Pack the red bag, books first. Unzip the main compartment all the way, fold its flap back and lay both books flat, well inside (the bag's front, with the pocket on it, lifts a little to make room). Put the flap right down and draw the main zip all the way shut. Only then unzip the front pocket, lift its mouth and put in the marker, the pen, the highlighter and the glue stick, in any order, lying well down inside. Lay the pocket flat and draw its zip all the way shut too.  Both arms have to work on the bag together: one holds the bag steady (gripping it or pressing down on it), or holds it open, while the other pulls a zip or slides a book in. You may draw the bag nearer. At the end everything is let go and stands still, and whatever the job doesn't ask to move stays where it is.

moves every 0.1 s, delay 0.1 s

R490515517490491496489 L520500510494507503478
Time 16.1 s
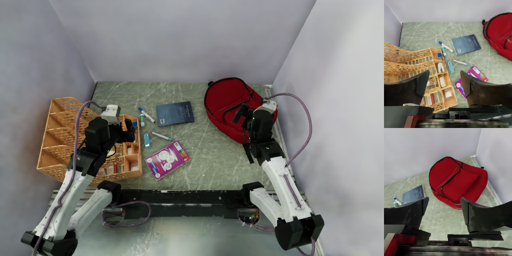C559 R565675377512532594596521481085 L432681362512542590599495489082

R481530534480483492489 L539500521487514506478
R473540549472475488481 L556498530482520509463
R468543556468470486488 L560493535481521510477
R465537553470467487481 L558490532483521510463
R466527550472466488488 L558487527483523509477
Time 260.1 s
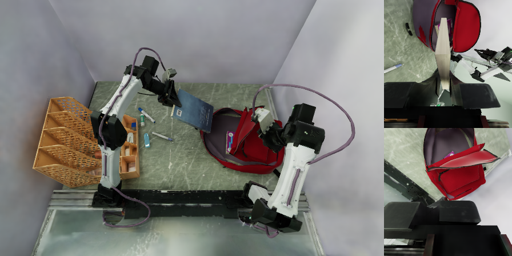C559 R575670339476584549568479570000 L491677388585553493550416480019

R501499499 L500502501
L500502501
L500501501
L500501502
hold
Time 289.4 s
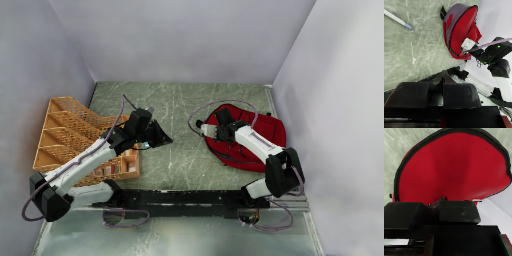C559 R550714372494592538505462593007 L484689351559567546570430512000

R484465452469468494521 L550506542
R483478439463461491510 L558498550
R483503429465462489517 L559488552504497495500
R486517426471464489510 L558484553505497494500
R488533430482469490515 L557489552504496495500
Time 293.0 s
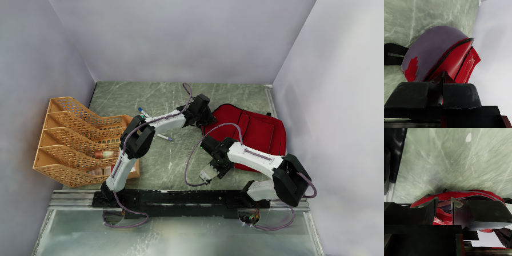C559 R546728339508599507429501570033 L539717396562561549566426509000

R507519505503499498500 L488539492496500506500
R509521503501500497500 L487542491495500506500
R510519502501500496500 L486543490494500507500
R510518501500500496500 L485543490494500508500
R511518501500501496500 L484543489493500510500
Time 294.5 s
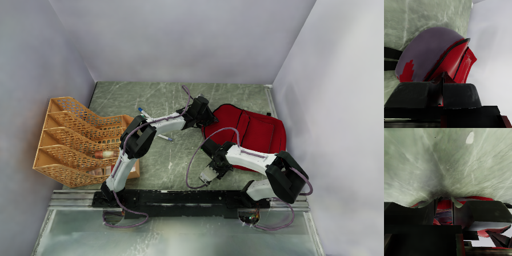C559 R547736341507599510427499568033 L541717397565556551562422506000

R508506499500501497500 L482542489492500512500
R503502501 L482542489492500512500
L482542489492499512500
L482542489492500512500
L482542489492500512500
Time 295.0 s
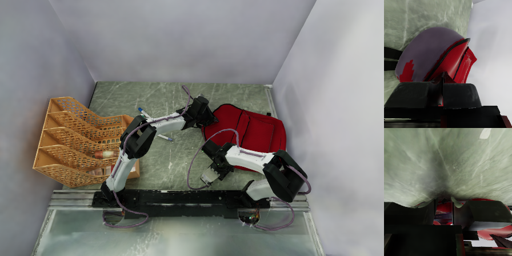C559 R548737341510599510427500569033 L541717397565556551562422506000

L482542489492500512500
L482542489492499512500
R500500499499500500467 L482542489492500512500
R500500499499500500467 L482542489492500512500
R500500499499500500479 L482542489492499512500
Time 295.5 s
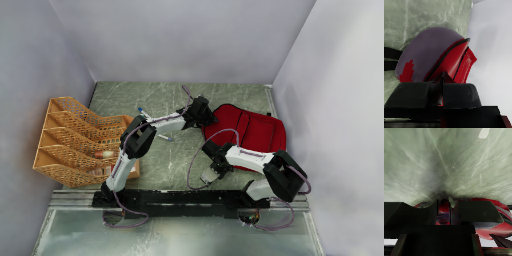C559 R548737341509599511427499568008 L541717397566556551562422506000

R502500497499501499494 L482542489492499512500
R502500497499501499494 L482542489492499512500
R502500497499501499494 L482542489492500512500
R502500497 L483540490492500511500
R502500497 L483540489492500511500
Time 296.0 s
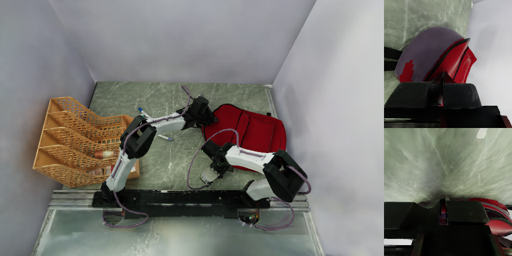C559 R548737341509599511427499568008 L541717397566556551562422506000

R502500498 L483540489492500511500
R502500498 L483540489492500512500
R503500498 L482540489492499512500
R502500498 L482540489492499512500
R502500498 L482540489492500512500
R502500498 L482540490492500512500
R502500498 L482540489492499512500
R502500498 L482540489492499512500
R502500498 L482540489492500512500
R502500498 L482540490492500512500
R502500498 L483540489492500512500
R502500498 L482540489492500512500
R502500498 L482540490492499512500
R502500498 L482540489492499512500
R502500498 L482540489492499512500
R502500498 L482540489492500512500
R502500498 L482540489492500512500
R495498501499504501494 L482540490492499512500
R488497503500508503494 L482540490492499512500
R481494505501511505494 L482540489492499512500
R475492508502513507493 L482540489492500512500
R470490511503515510493 L482540489492500512500
R468489513504516512493 L482540489492500512500
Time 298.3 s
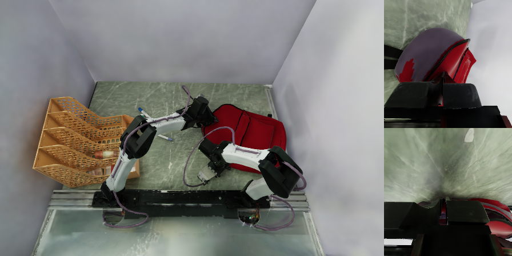C559 R544737342510599507434502575008 L541717397566555551562421506000

R467487516506516513493 L482540489492500512500
R466485519507517513493 L482540489492500512500
R471485518507514511493 L482540489492500512500
R472484521508513512493 L482540489492499512500
R474483522509512511493 L482540489492500512500
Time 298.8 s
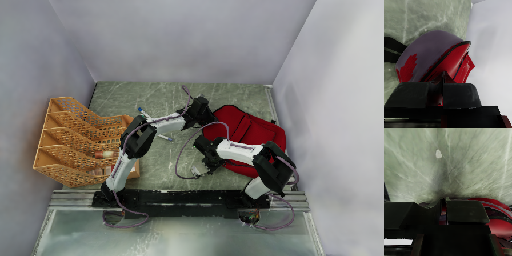C559 R538736342505600503444500583008 L541717397566555551562421506000

R474482524510512511493 L482540489492500512500
R475483523510510510493 L482540489492500512500
R477482524511509510493 L482541489492500512500
R477482525511509510493 L482541489492500512500
R476481527511509510493 L482541489491500512500
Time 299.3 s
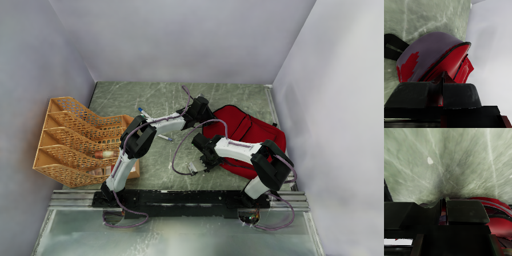C559 R536736343502600503449499586008 L541717397566555551561421506000

R475481528511510510493 L482541488491500512500
R475480528512509510493 L482542488491500512500
R477481527512508510493 L482542488491500512500
R480482526512506509493 L481542488491500513500
R481482526512505509493 L481542488491500513500
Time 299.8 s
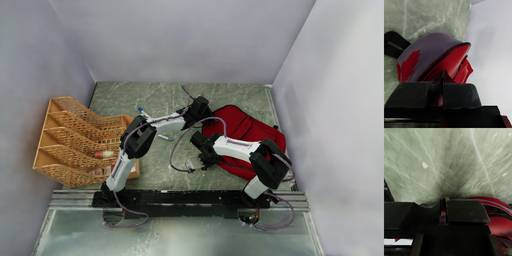C559 R533735344500600502454498589008 L541717397566555552561421506000

R481483526512505508493 L481542488491500513500
R481483526512505508493 L481542488491500513500
R481483526512505508493 L481542488491500513500
R483484524512504508493 L481543487491500513500
R487487521511502506493 L481544486490500513500
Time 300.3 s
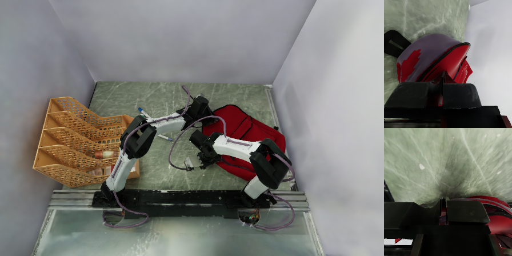C559 R531733345497600504458495591008 L541716398566553553560420505000

R490490518510500505493 L481544485489501513500
R493491516509499504493 L481545484489501513500
R495491514508499503493 L481545483489501513500
R496492512507498502493 L481545483489501513500
R498495510505498501493 L481546482488502514500
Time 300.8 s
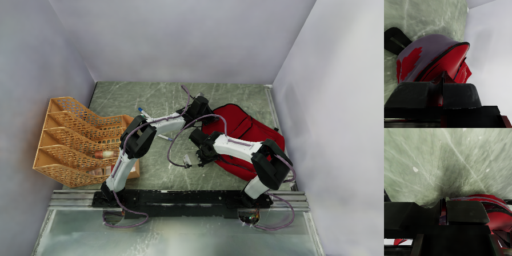C559 R529732347494599509461490591008 L541715399566552554560420505000

R498497508504498500493 L481547481488502514500
R498497508504497500493 L481548481488502514500
R499498507503497500493 L481548481488502514500
R499498506503497499493 L481547481488502514500
R501499504501498499493 L481547482488502514500
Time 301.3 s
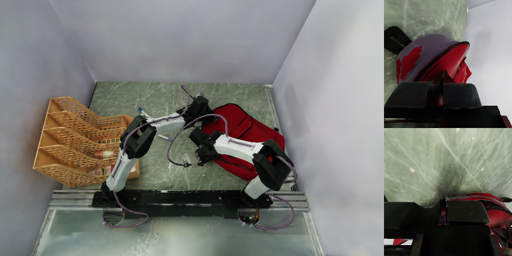C559 R528731350492599513462485591008 L541716398566553553560420505000

R503501499499497498493 L480546484489501514500
R504503496498497498493 L479545486489501514500
R503503494497498498493 L479544488490500513500
R503503493497498498493 L478543490490499513500
R503503493497499498493 L478543491491499513500
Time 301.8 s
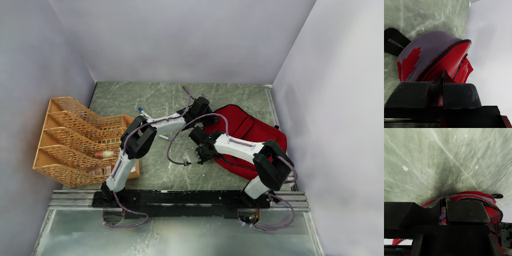C559 R528730351492599515460483590008 L542717396567554551561421505000

R503503493497499499493 L478543492491499513500
R503503493497500499493 L477542492491499513500
R502503494497500499493 L477542493491498513500
R502503494497500499493 L477542493492498513500
R502503494497500499493 L477542493492498513500
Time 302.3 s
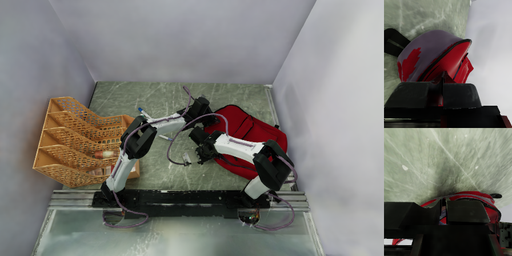C559 R528730351493599515459484590008 L542717395567555550561421505000

R502503494 L477542494492498513500
R502503494 L477542494492498513500
R502503494 L477542494492498513500
R501503495 L477542494492498513500
R501503495 L477542494492498513500
R501503496 L477541495492498513500
R500502496 L476542495492497513500
R500502497 L476541496492497513500
R499502497 L476541496492497513500
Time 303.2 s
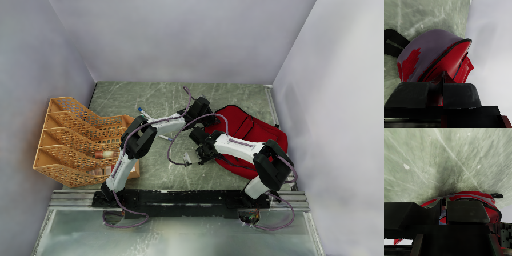C559 R529730351494599514459485590008 L542717395568555549561421505000

R499505499 L479531497492497513500
R499509500 L482520498492497513500
R498511501 L485510499493497513500
R497514502 L489500501494497512500
R497517504 L493491504495497510500
R497519505 L497480505497498508500
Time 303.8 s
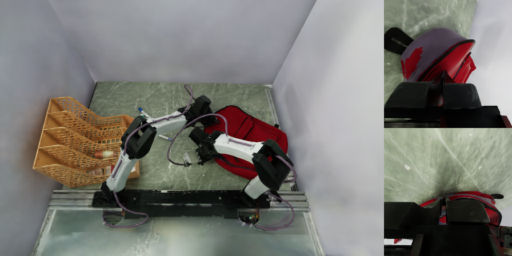C559 R529731350494599513459486590008 L541717394562564546567427511000

R497516505 L495470501500498505500
R498516504 L492461496
R498516504 L483458487503500499500
R498516504 L474453480504500497500
R498516504 L465449475505500496500
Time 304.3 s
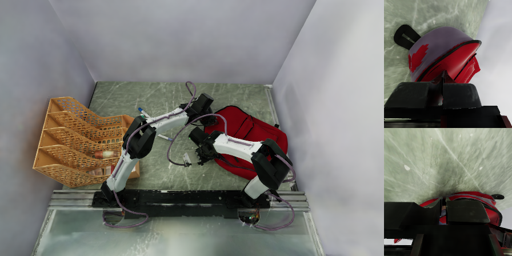C559 R529732350494599513459486590008 L535717389555572542574435516000

R498516504 L473449483506500495500
R497515504 L475447489508500493500
R496515503 L474446492508500491500
R496514503 L466449488508500492500
R495514502 L476447494509500490500
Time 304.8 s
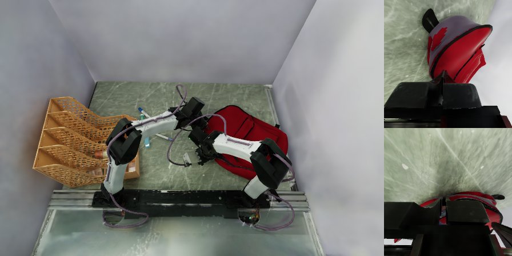C559 R530732351497599513459487590008 L521713380551575541577438518000

R494513502499500503493 L478444495510500489500
R494512502499499504493 L476446493509501489500
R493512502499499504493 L469451489508501490500
R493512501499499504493 L476452494508501490500
R493512501499499504493 L476451492508502490500
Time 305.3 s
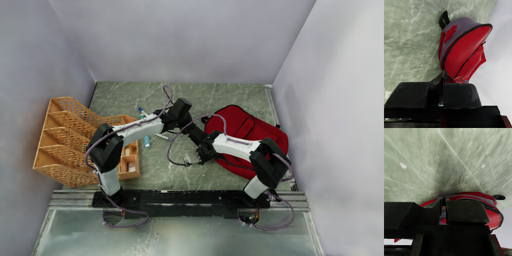C559 R530732351497599513459487590008 L509707376551574544575437518000

R493512501499499504493 L475454488508503490500
R493512501499499504493 L467459482506504491500
R493512501499499504493 L474461486506503492500
R493512501499499504493 L475459487506503491500
R493512501499499504493 L474461485506504492500
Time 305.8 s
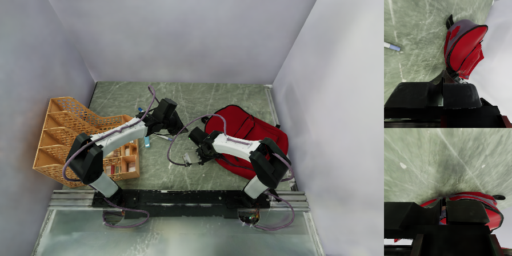C559 R530732351497599513459487590008 L498701372552572546574435517000

R493512501499499504493 L466465480505504493500
R493512501499499504493 L473466484505504493500
R493512501499499504493 L474465484506504493500
R493512501499499504493 L473467482505505493500
R493512501499499504493 L468470479504504494500
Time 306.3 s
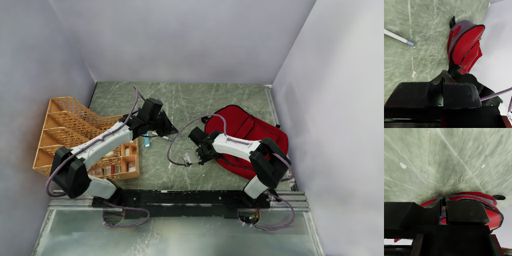C559 R530732351497599513459487590008 L485696366553571546573434517000

R493512501499499504493 L473470482505504493500
R493512501499499504493 L479471483505505493500
R493512501499499504493 L483475484505505494500
R493512501499499504493 L484478485504505494500
R493512501499499504493 L487478487505505494500
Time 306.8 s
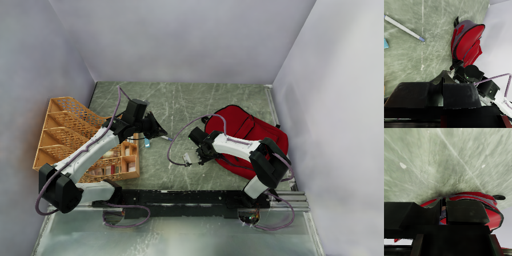C559 R530732351497599513459487590008 L473692361553571546573434518000

R493512501499499504493 L490478488505505494500
R493512501499499504493 L494479490505505494500
R493512501499499504493 L495480491505504494500
R493512501499499504493 L496480492506504494500
R493512501499499504493 L496479493506504494500
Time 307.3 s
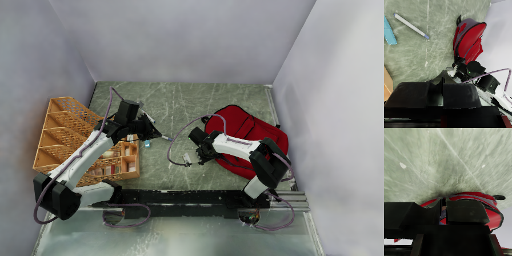C559 R530732351497599513459487590008 L469691359554572545573434518000

R493511501499499504493 L496478493506504494500
R493512500499499504493 L498479495506504494500
R493512501499499504493 L501480496507503494500
R493512501499499504493 L503479497507503494500
R493511500499499504493 L504479498507503493500
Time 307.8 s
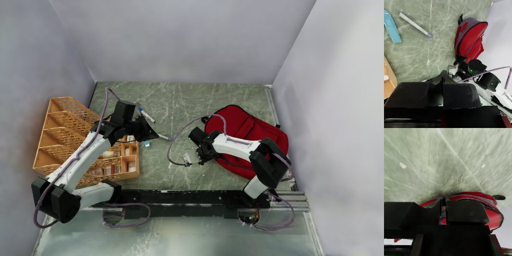C559 R530732351497599513459487590008 L466690357554572544573434518000

R492511501499499504493 L504480499507503494500
R493512501499499504493 L505480499507503494500
R492511501499499504493 L504482500506503494500
R493511501499499504493 L504486502505502495500
R492511501499499504493 L503491504504501497500
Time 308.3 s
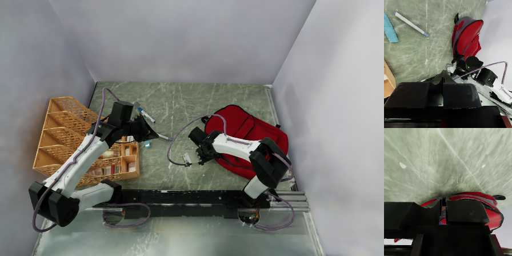C559 R530732351497599513459487590008 L467686356558567546570430514000

R492511501499499504493 L503495504503501499500
R492511500499499504493 L502497503
R492511501499499504493 L501498502
R492511501499499504493
R492511501499499504493
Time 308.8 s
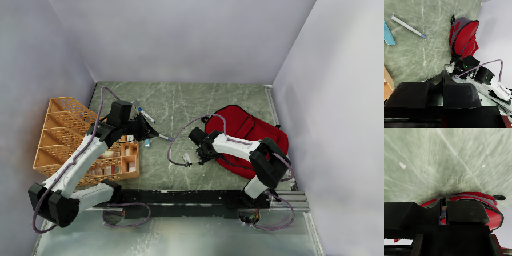C559 R530733351497599513459487590008 L468686357559566547570429512000

R492511501499499504493
R490508506499505505493
R487504512499511505493
R483502518499515506493
R479499523500518507493
R476497524502518508493
R473494525503517508493
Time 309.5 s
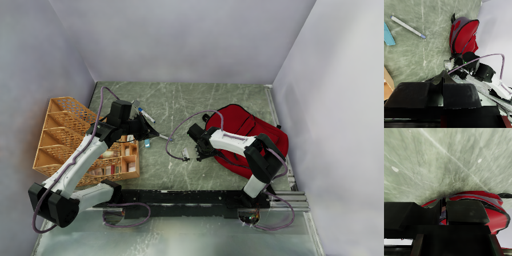C559 R530733355501599511474490596008 L468685357559566547570429512000

R470492527504517509493
R469490529505517510493
R469488530506516512493
R469486531508516514493
R473487525507512513493
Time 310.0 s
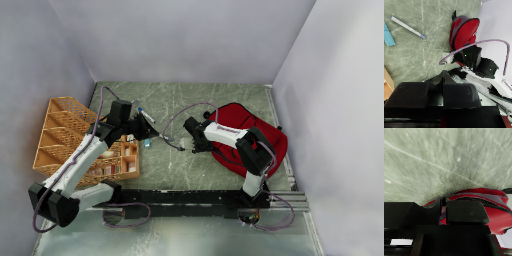C559 R526732361503599511494489599008 L468685357559566547570429512000

R473485525508511513493
R473483525508511514493
R472482526509512515493
R472483523508511515493
R473484521507510515493
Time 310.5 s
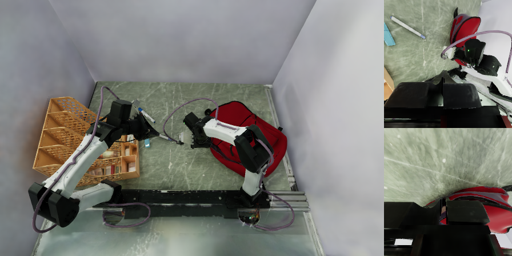C559 R526731365501599514500486599008 L468685357559566547570429512000

R472484521507510515493
R472484523507511516493
R471484523507512516493
R471484522507512517493
R471485519507511516493
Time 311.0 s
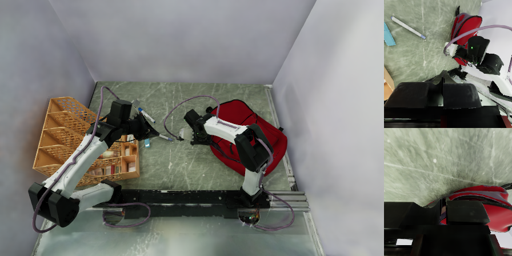C559 R525730369501599517506483598008 L468685357559566547570429512000

R471486516506509516493
R472486514506509515493
R472486514505508515493
R471486514505508515493
R471487513505508515493
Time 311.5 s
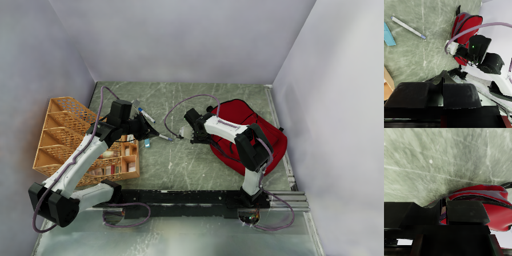C559 R525729370500598518508482598009 L467685357559566547570429512000

R473488511505507514493
R478493507503505512493
R485496502501503509493
R490497499500502507493
R492498498499501505493
